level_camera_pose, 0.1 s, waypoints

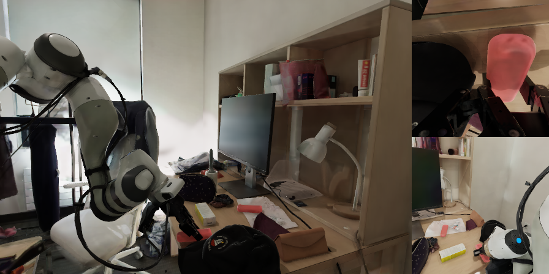R -24 405 647, 60 80 7, -18 5 98, 39. Camera 432, 0 12 99, 100 -1 0
R494601412560580507482505598039

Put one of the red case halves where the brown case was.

R495603413561579509484500599000
